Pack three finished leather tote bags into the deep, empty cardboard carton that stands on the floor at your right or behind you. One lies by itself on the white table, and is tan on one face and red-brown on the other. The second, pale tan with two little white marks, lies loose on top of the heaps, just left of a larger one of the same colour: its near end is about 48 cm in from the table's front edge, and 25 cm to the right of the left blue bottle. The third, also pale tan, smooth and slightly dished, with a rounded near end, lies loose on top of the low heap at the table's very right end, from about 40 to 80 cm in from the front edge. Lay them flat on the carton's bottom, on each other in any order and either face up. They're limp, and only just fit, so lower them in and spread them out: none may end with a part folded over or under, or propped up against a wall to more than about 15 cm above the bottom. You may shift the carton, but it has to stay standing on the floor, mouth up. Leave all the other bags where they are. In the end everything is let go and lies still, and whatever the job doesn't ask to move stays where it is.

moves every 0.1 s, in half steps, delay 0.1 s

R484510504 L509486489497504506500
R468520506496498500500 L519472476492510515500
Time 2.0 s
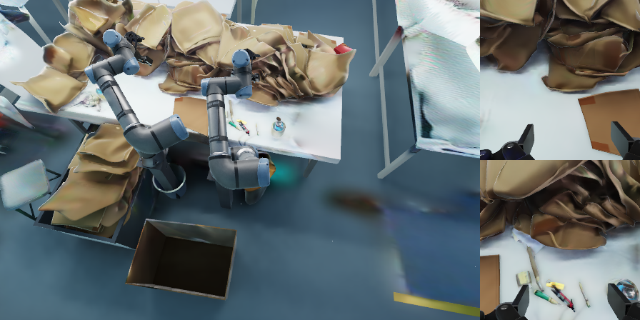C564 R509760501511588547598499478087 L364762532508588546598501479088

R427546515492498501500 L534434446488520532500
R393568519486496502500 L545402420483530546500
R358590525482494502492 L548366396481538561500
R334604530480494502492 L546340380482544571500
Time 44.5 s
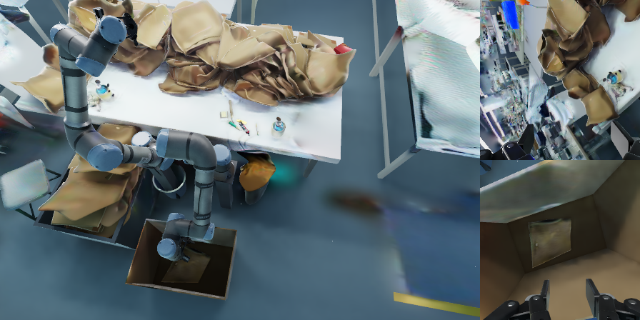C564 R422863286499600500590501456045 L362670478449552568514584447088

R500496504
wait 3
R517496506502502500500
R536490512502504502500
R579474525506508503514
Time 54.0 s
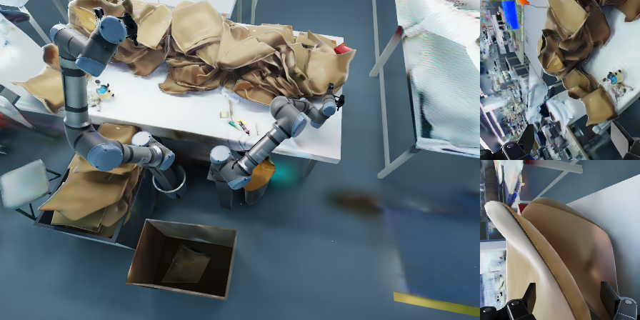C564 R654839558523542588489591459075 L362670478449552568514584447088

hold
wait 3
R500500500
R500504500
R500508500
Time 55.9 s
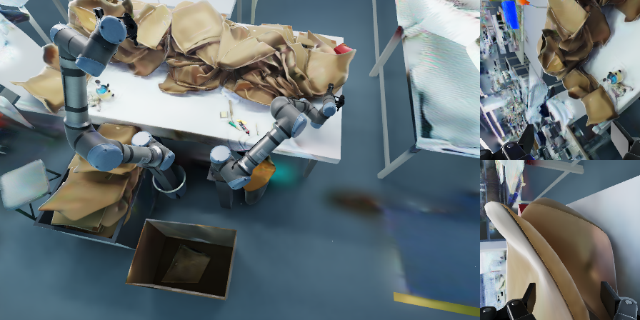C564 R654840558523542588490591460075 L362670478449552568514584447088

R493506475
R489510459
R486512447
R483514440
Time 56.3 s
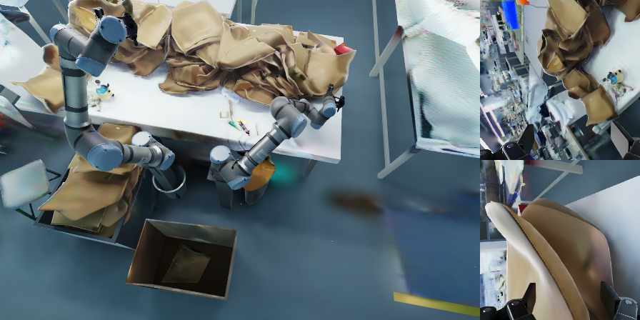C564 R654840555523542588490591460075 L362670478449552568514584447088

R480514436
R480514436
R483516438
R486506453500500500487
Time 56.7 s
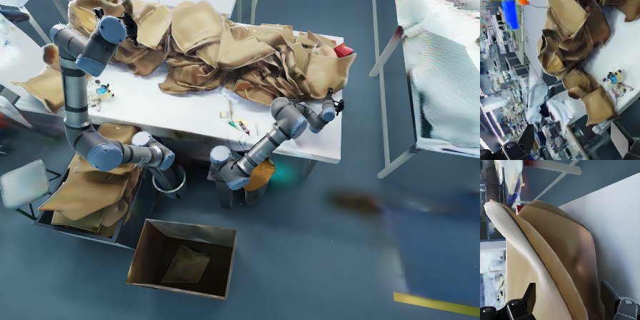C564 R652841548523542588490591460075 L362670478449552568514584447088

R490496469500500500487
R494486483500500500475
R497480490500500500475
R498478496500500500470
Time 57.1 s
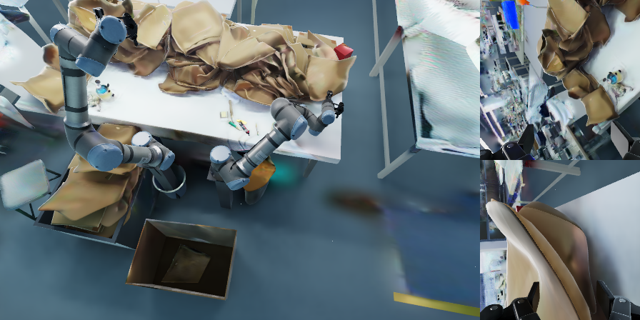C564 R651840544523542588490591460064 L362670478449552568514584447088

R498478500500500500475
R498478502500500500470
R498478504500500500474
R498484504500500500460
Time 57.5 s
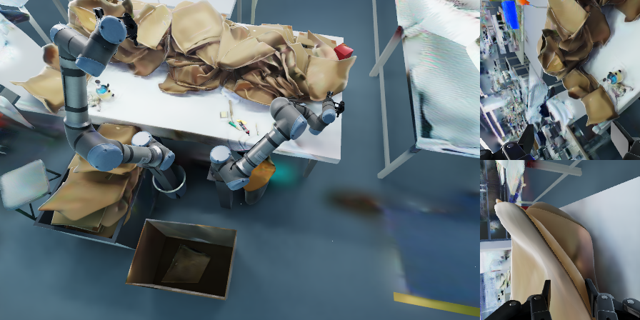C564 R651837544524541588490591460040 L362670478449552568514584447088

R498490504500500500462
R498492504500500500463
R498494504500500500464
R498498502500500500465
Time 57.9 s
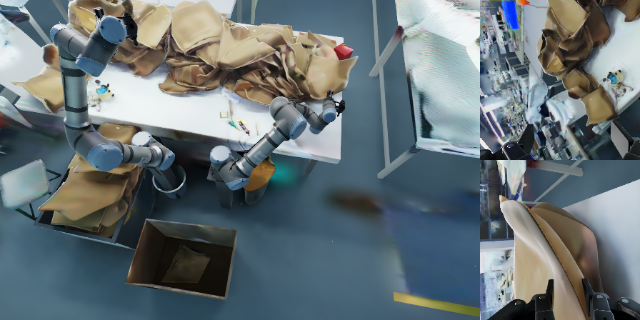C564 R651835544524541588490591460034 L362670478449552568514584447088

R498500502500500500466
R498502502500500500466
hold
hold
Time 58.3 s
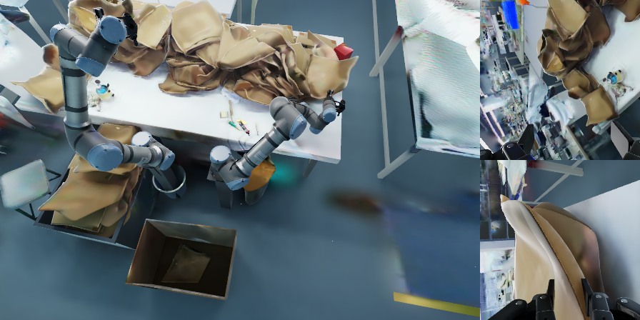C564 R651835544524541588490591460033 L362670478449552568514584447088

hold
hold
hold
hold
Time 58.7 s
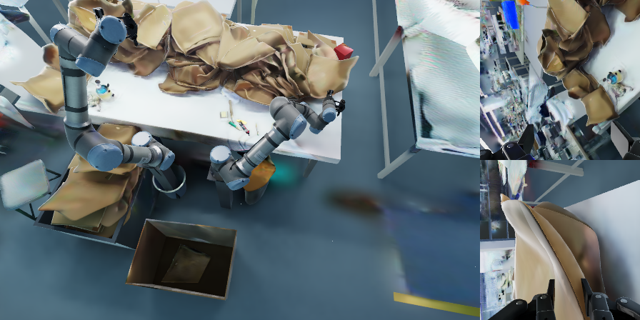C564 R651834544524541588491591460033 L362670478449552568514584447088

R500504500
R500504498
R500504498
R500504498
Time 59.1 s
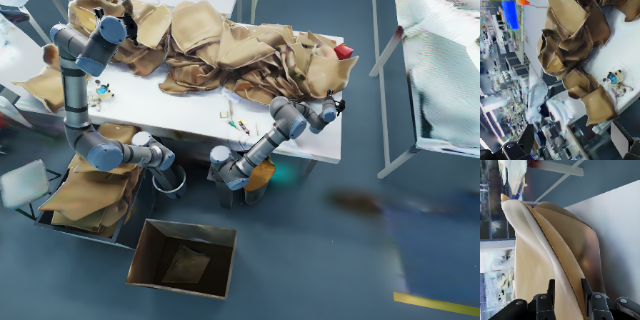C564 R651834544524541588491591460032 L362670478449552568514584447088

R500504498
R500504498
R500504498
hold
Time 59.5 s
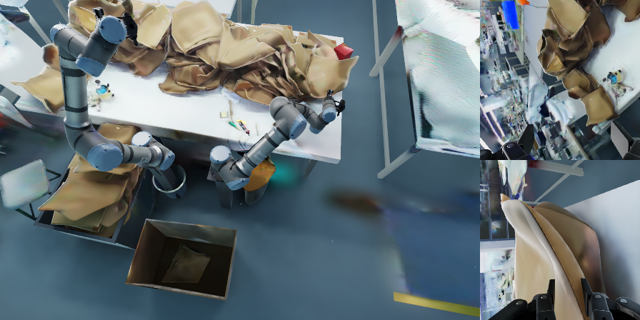C564 R651834544524541588491591460032 L362670478449552568514584447088

hold
hold
hold
hold
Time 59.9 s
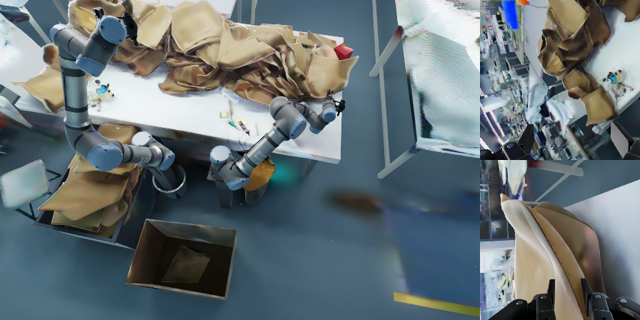C564 R651834544524541588491591460032 L362670478449552568514584447088

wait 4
R497484494496502502490
R495466491494504503490
R490426483489508505490
R483388476485510506490
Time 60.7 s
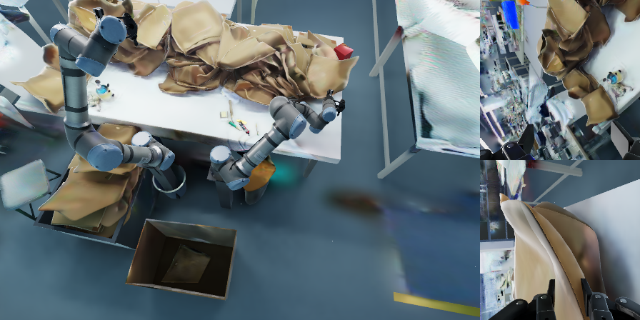C564 R650833544524542587489591459031 L362670478449552568514584447088

R480360470481512506469
R476344465479514507473
R473336459477516509476
R470332453475518509476
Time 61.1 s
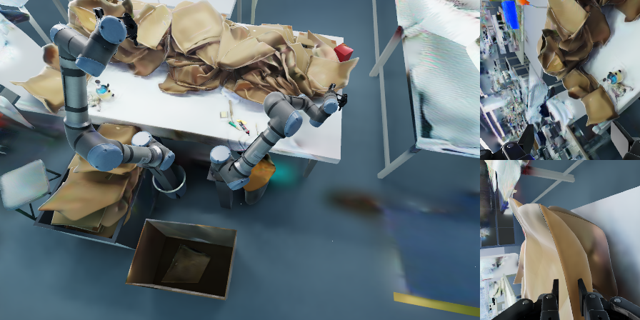C564 R649818541527549583485587453023 L362670478449552568514584447088

R464322438470526516476
R459312424464534520490
R453300407457542527490
R447290392451550532490
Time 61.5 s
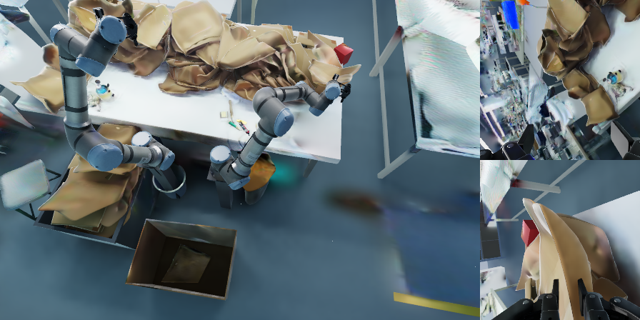C564 R645798534531561573474579445023 L362670478449552568514584447088

R443284380448554534490
R440284370448558536490
R440304352450558538490
R440322336454560538490
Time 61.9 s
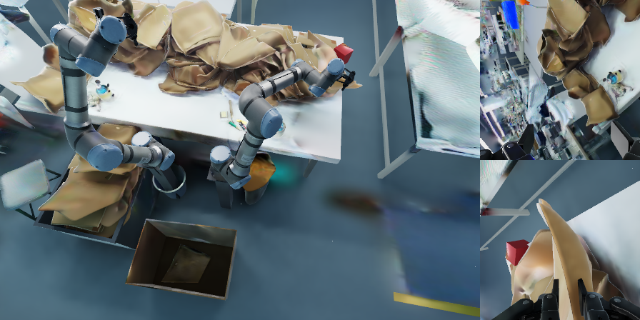C564 R639773522535579551451561438023 L362670478449552568514584447088

R444354313458560539490
R446380297462562539490
R449410274469564540490
R453434260472564540490
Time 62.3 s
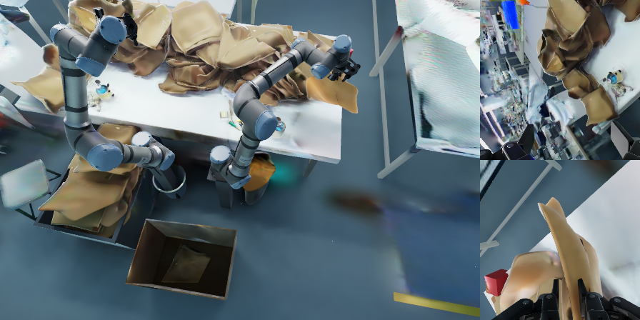C564 R633755501530592527427540444023 L362670478449552568514584447088

R450454250478562537490
R448468246480560537490
R438484248483552530490
R430494251487546526490
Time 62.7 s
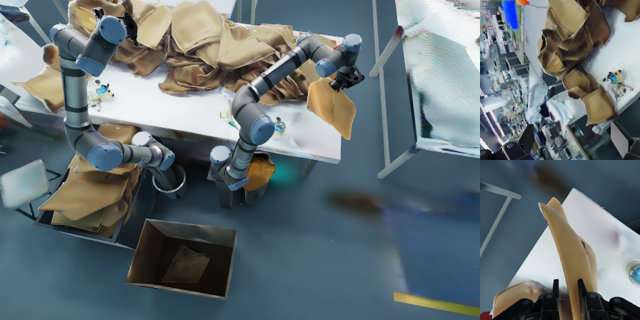C564 R627750472519598510410522462023 L362670478449552568514584447088

R419508256490536519490
R407520261492526517490
R397530264495518513490
R390536269497512508490
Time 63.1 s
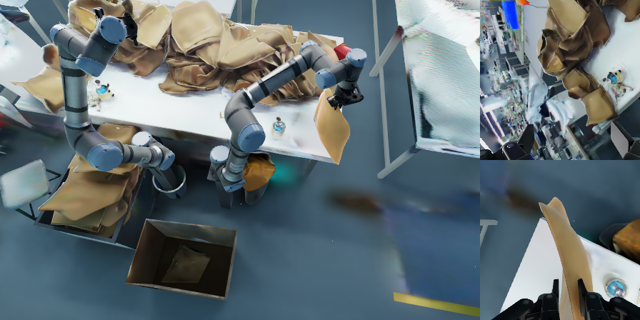C564 R618750442511599503404511476023 L362670478449552568514584447088

R384542272499508506490
R383544274500506504490
R381548275
R379548275
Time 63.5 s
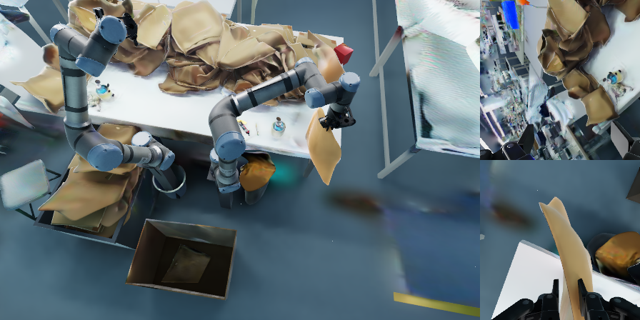C564 R605755415508600501402508480023 L362670478449552568514584447088

R377548277
R375548277500502502490
R373548279
R371548282500504502490
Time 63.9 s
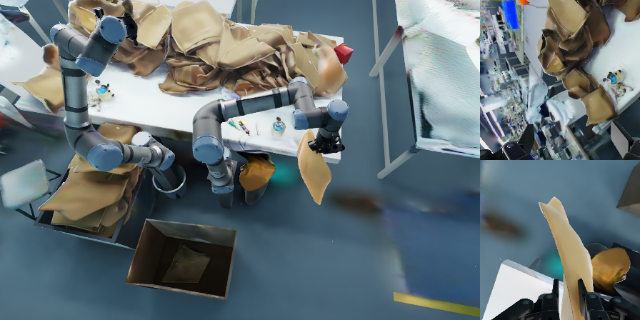C564 R591761387507600501402507481023 L362670478449552568514584447088

R368548284
R364548287
R356548292500504502490
R351548296
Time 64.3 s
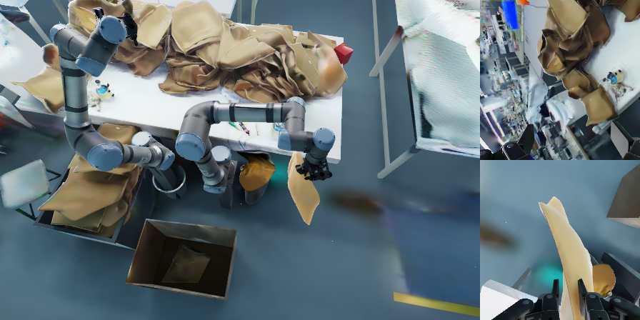C564 R575767361506600501402506482023 L362670478449552568514584447088

R342548305
R333550312
R322548324500502502490
R313548335
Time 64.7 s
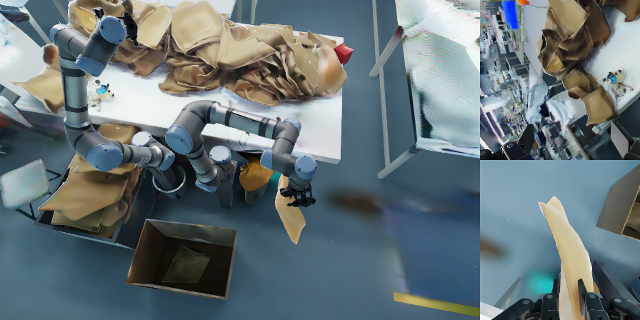C564 R557773337505600501402505483023 L362670478449552568514584447088

R303548348
R294550359500504502490
R285550372
R279550383
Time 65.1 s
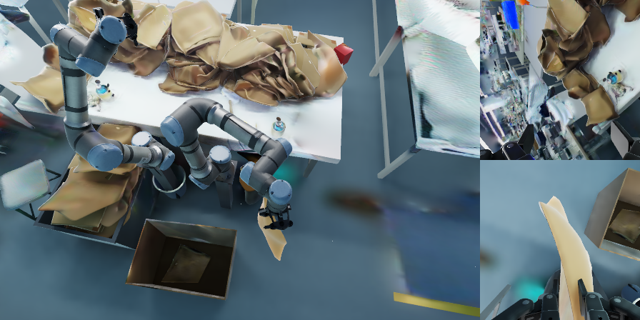C564 R534778318504600501401504484023 L362670478449552568514584447088

R272550394
R267550405498502502490
R262550415
R259550424498504502490
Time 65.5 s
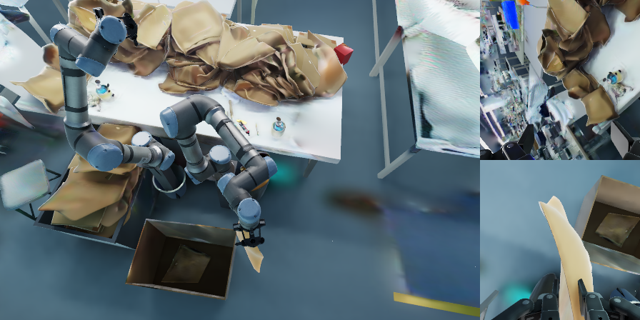C564 R507784304503600501401503485023 L362670478449552568514584447088

R254550431
R253550435
R251550439
R249550441500502502490
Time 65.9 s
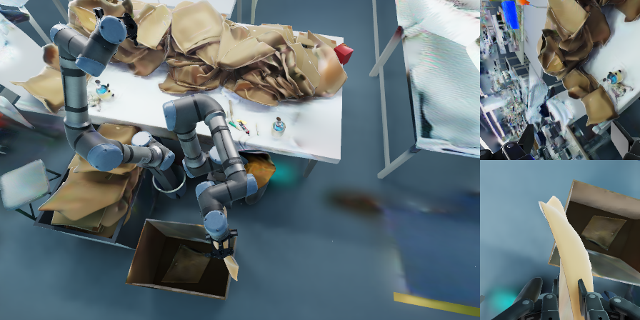C564 R478791295503600500401503486023 L362670478449552568514584447088

R260546446
R270542449498502502490
R310534458
R347528466
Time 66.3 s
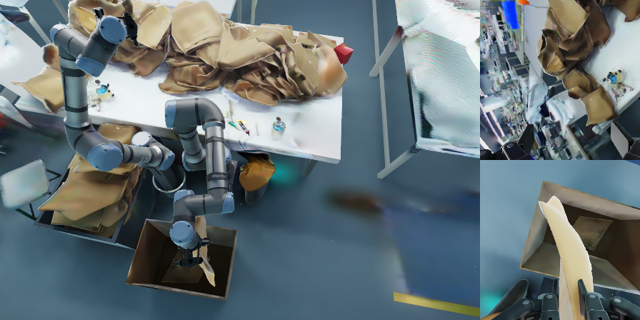C564 R450797288502600501401502487023 L362670478449552568514584447088

R397518478
R436510485
R465504492
R481500494
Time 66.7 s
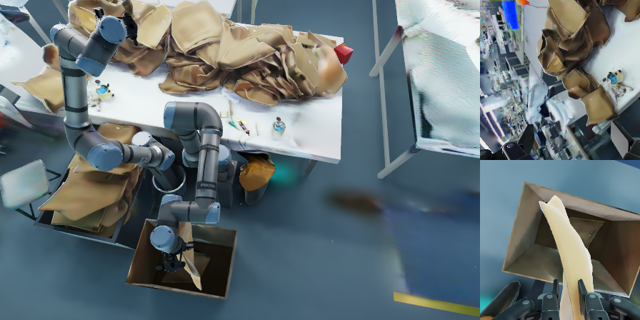C564 R436799285501600500401501487023 L362670478449552568514584447088

R492500497
R496498497
R498498498
hold
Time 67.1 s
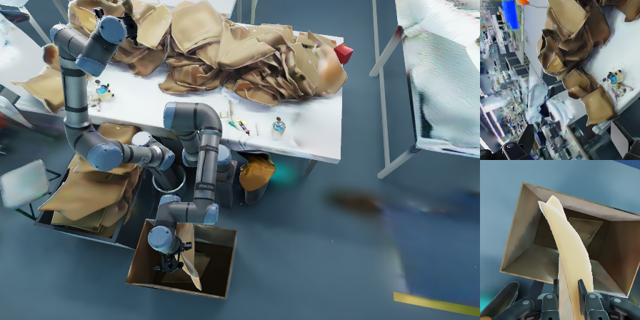C564 R434800285501600500401501487023 L362670478449552568514584447088

hold
hold
hold
hold
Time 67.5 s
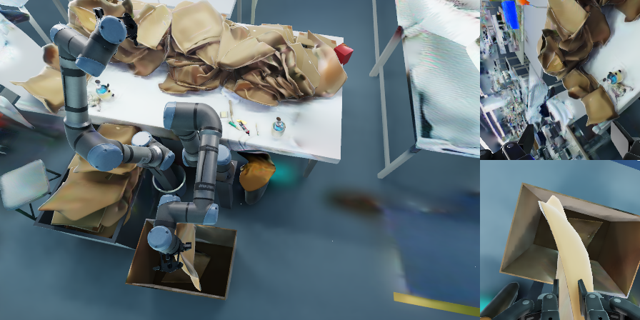C564 R434799285501600500401501487023 L362670478449552568514584447088

hold
hold
hold
hold
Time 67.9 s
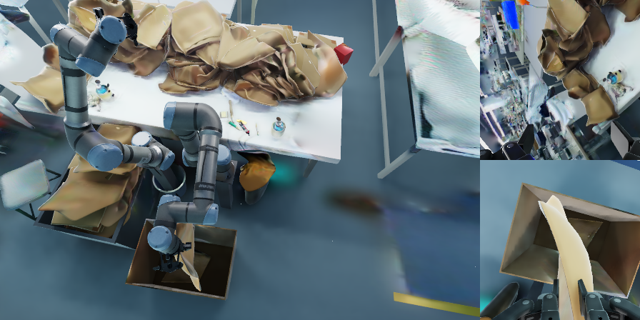C564 R434799285501600500401501488023 L362670478449552568514584447088

R499520494
R500538486
R501586474
R501630462502502498490
R503672457
R505702455
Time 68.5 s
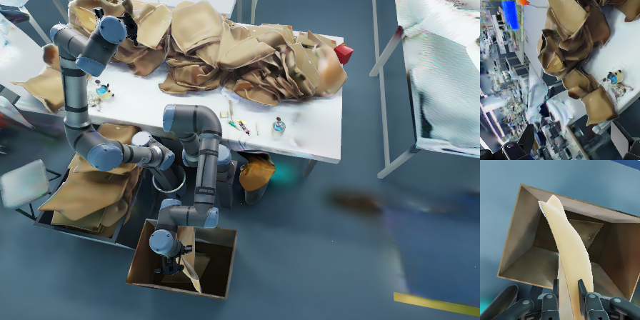C564 R434807282502600499401502488023 L362670478449552568514584447088

R508720463502504500490
R509732471
R510736487500504502490
R510740499
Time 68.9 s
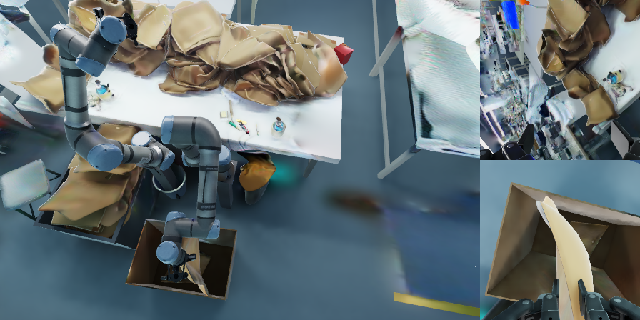C564 R435832277502600500401502489023 L362670478449552568514584447088

R512740515500506502490
R513738527
R520734530500508498490
R526732529500508496490
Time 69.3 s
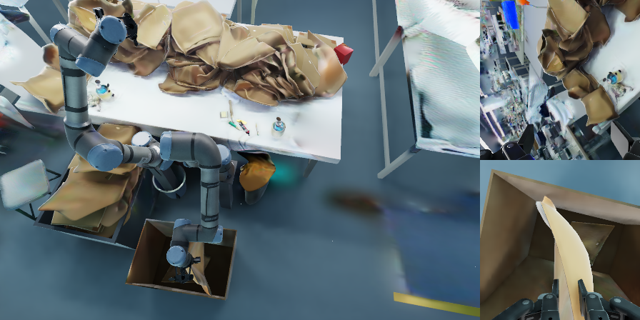C564 R436861277502600500400502491023 L362670478449552568514584447088

R535728522499510494490
R544726515499512492490
R557724501501516488490
R565724490500518486490
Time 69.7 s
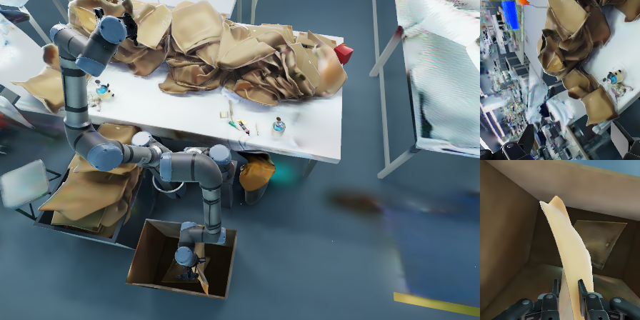C564 R440888279504600499400504495023 L362670478449552568514584447088

R575724487500520482490
R579724485500520482490
R582726496500520480490
R583726506500520480490
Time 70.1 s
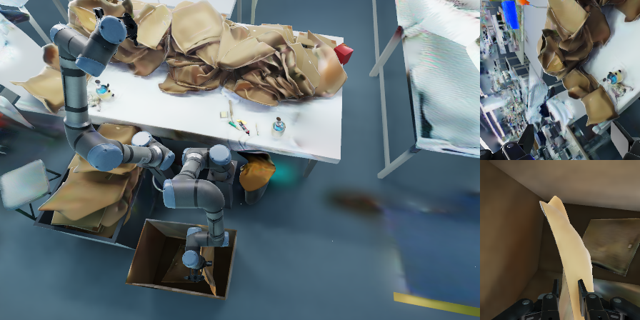C564 R449915277510599498401510503023 L362670478449552568514584447088

R567720518501518476490
R549714524501516474490
R509694525501512472490
R473674523500508470490
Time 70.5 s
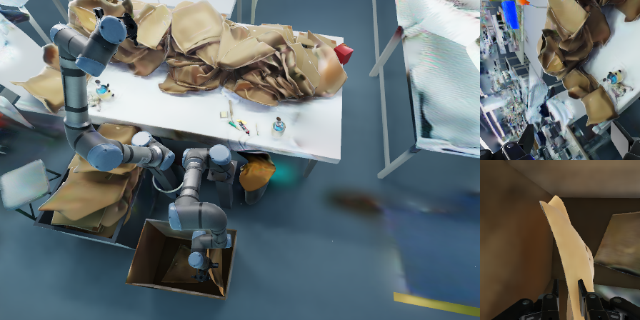C564 R457941278520598497403520510023 L362670478449552568514584447088

R428650521500506470490
R398630520499504472490
R372614521499502476490
R358602527500502480490
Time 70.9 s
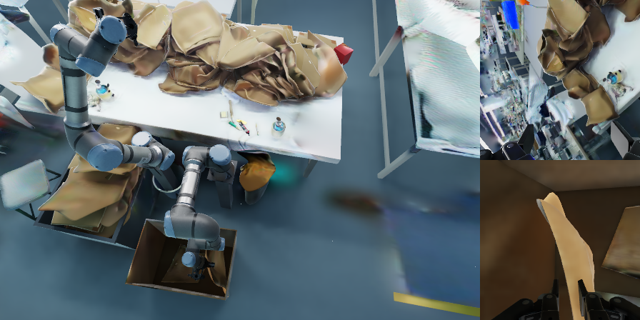C564 R451960280532595496406532513023 L362670478449552568514584447088

R353600532501500488490
R353600534499500494490
R358602529500500502490
R364606526501500510490
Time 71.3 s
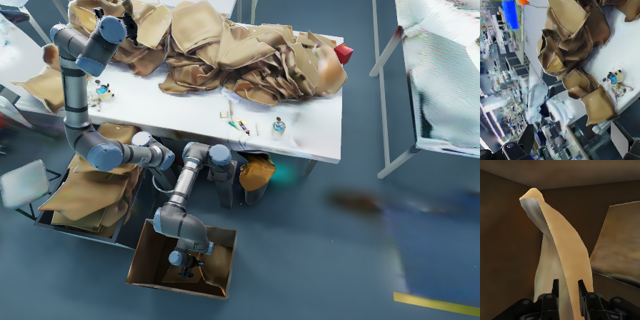C564 R434971283537593496408537513023 L362670478449552568514584447088

R370612528502500516490
R376616527503500522490
R390614525503500522490
R402610524505500522490
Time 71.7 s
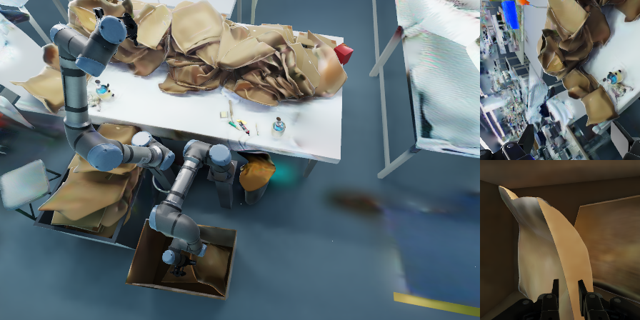C564 R418984285532595496406532513023 L362670478449552568514584447088

R416606522504500520490
R426602519504500518490
R438594517504500516490
R448586516504500514490
